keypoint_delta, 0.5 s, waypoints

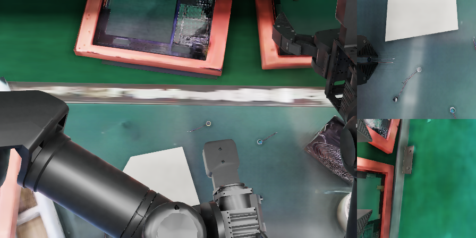R 234 711 429, -10 56 82, 99 0 13, 108. L 85 841 69, -1 100 0, 99 1 13, 8. Camera 869, 0 95 31, 100 0 0

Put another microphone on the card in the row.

L500494502498499500507500501
